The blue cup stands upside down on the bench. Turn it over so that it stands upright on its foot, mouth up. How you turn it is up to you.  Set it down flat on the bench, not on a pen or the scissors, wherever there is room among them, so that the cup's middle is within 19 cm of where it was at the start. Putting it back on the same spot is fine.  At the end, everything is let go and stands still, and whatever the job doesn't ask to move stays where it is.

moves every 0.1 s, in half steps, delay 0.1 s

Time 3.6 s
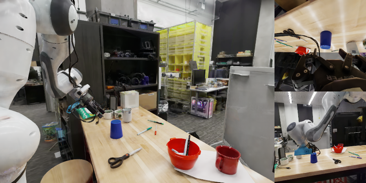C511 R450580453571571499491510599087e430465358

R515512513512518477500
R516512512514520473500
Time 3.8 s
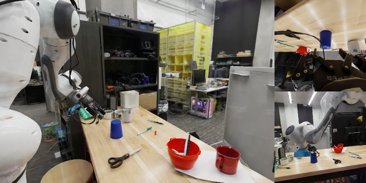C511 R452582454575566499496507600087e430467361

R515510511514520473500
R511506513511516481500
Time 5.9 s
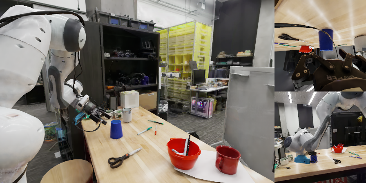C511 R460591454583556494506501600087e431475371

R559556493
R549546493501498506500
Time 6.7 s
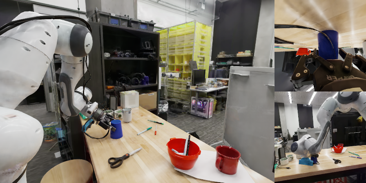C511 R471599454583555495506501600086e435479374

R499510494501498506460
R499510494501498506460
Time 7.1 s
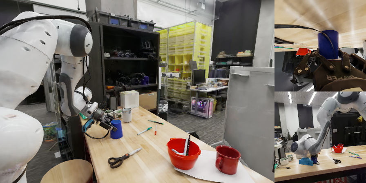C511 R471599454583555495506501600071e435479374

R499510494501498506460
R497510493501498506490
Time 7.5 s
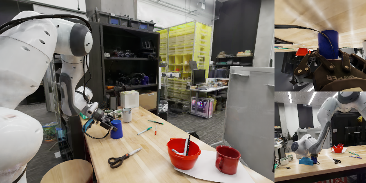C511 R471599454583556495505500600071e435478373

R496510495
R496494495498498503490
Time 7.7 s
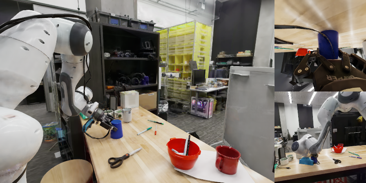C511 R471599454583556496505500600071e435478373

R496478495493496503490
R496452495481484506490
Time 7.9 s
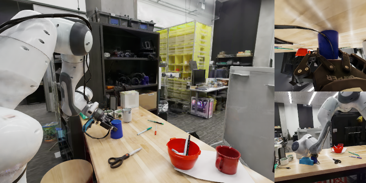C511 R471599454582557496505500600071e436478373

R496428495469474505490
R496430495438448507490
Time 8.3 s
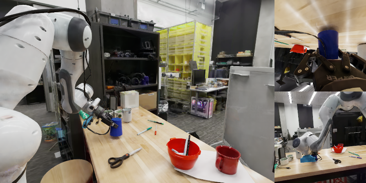C511 R471594455580560501482522596071e436474368

R499466487418430508490
R499470487413426509490
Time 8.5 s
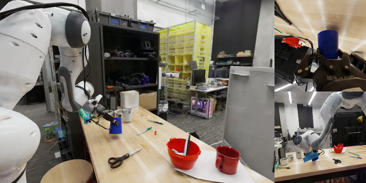C511 R471593455578562503466538586070e436472366

R498474489413424509490
R497474493424436507490
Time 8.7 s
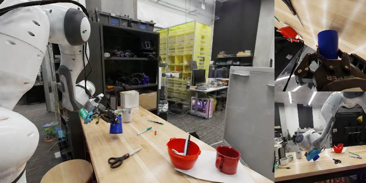C511 R471593454575566504447556564070e437471364

R500472493421432507490
R499472494440448504490
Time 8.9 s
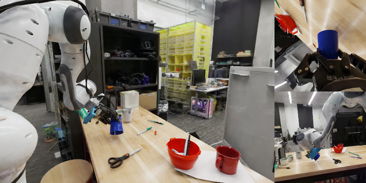C511 R471593454573568504437565542070e438470363

R499472494429440506490
R499472494445452505490
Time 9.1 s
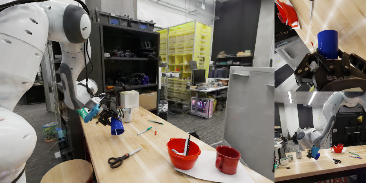C511 R471593454571570504431568522070e438470362

R498474496432442505490
R500472497445452505490
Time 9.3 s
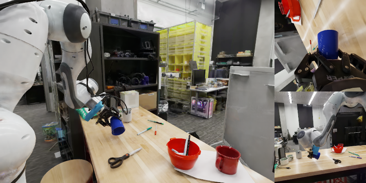C511 R470593454569572503428569502070e439469362

R498474499432442505490
R499472502445454505490
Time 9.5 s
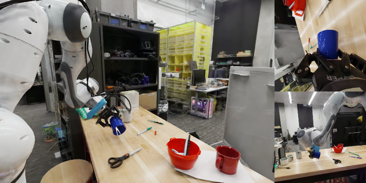C511 R470593453568573502427567487070e439469361

R499472504434442507490
R501474506445454505490
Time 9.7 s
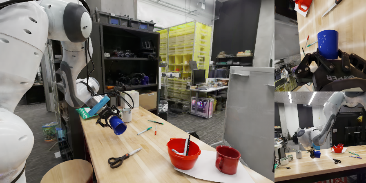C511 R470593453566575500429563467070e439469361

R502474504431442507490
R502476504443456504490
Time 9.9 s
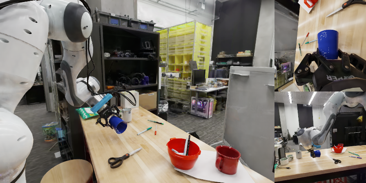C511 R470593453565576499434555449070e440469361

R502478504425440505490
R501482506414430507490
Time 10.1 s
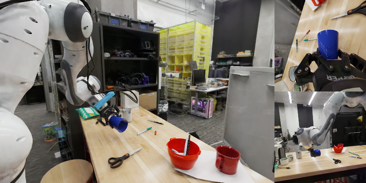C511 R470592452564577497442546433070e440469361

R500486507425440508490
R499488509414432510490
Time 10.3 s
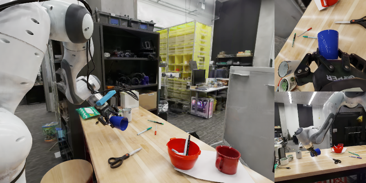C511 R470591452564577493459526413070e441470362

R499488509438454507490
R499488509458472504490
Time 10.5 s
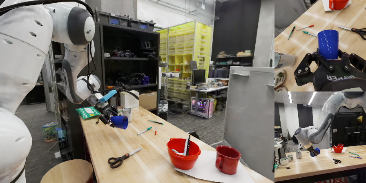C511 R471592452564576490473510404070e442471363

R497488508476490502490
R498486506486498499490
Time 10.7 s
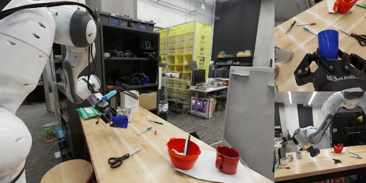C511 R471592453564576489477505403070e442472364

R498484503490500500490
R496482505491502499490
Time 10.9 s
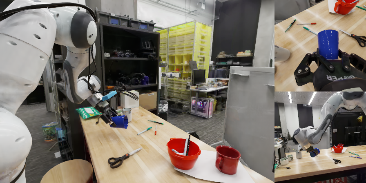C511 R471592453564576488478503402070e442472364

R498484503494502498490
R498490503
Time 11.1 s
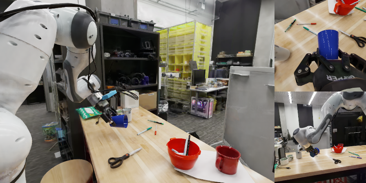C511 R470590453564576486478501402070e442473364

R499496502
hold
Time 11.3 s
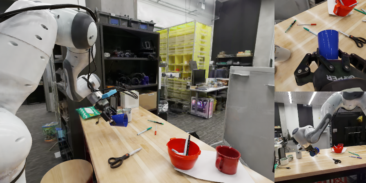C511 R470590453564575485478500402070e442473365

hold
hold
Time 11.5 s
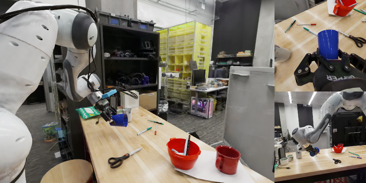C511 R470590453564575485478500403070e442473365

hold
hold
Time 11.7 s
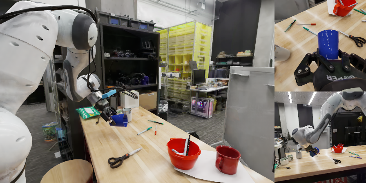C511 R470590453564575485478500402070e442473365

hold
hold
R489524502
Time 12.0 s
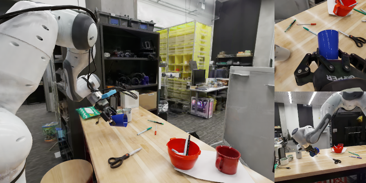C511 R470590453564575485478499402070e442473365

R473550503
R468560504
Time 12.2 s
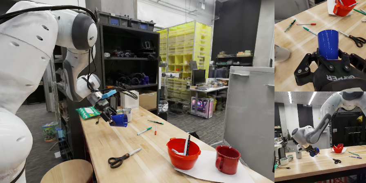C511 R470591453564575485478499402070e442473366

R471576506
R480584510
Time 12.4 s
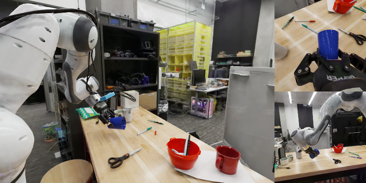C511 R466597452564575484478498403070e442476368

R493574513
R499564514
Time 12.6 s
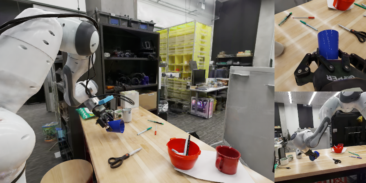C511 R465601452564575483477498403070e442478370

R504546515
R503532517507500500490
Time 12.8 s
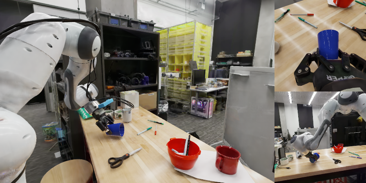C511 R465606452564575482477497403070e443480373

R501520516507498500517
R499516514507498500517
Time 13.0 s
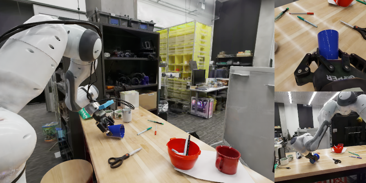C511 R465607452564575482477497403070e443481374

R498516513507498500517
R499514512507498500512
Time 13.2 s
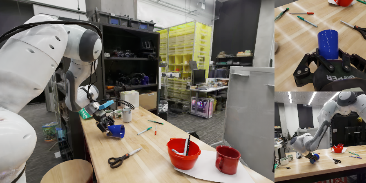C511 R465607452564575482477497403084e443482374

R499512512507498500500
R501510513507498500500
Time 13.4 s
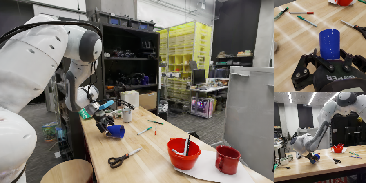C511 R465607453564575483477498403087e443482374

R500508510
R499506504
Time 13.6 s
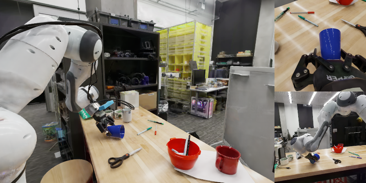C511 R465608454564575485477499403087e443482374

hold
hold
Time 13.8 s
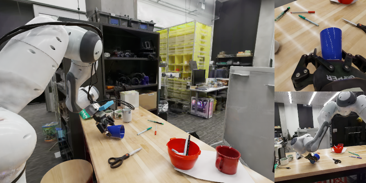C511 R465609454564575485477500403087e444482374

hold
hold
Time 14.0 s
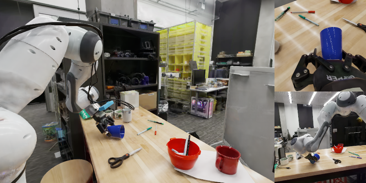C511 R465609454564575485477500403087e444482374

R500492497503500517500
R497486498507500532500
R500478493507500545500
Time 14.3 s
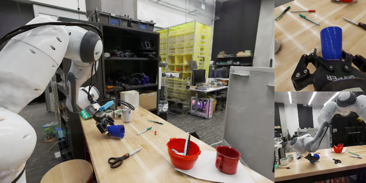C511 R464610456560579487477502403087e445482373

R503466485508498550500
R505458479509498553500
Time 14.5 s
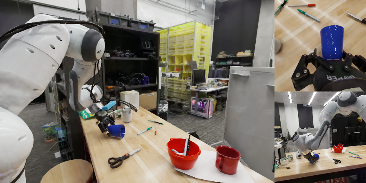C511 R465609457550586489476502403087e448480370

R501456474509496553500
R501460471509496553500
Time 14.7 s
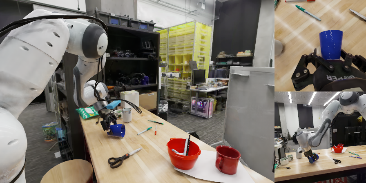C511 R466607457541591491476502403087e451478367

R501466471510496551500
R504474471510496551500
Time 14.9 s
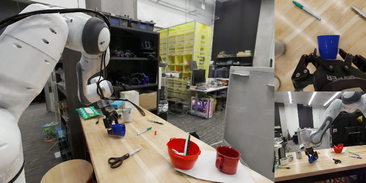C511 R466605456528596494476501403087e454476362

R505482472510494551500
R506490475510494551500
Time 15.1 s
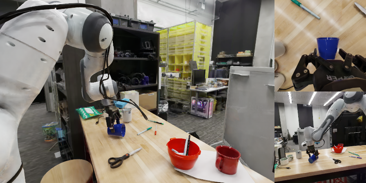C511 R468604455516599497475501403087e457475358

R504496478511494553500
R499506484511494553500
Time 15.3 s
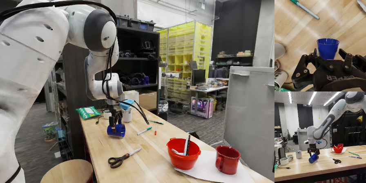C511 R470603453501600500475500403087e462475354

R493514490511494550500
R489516495510494544500
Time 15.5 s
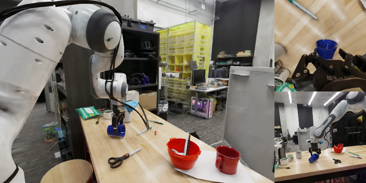C511 R471603452493600502475500403087e465475351

R484516501511496543500
R483514507511496543500
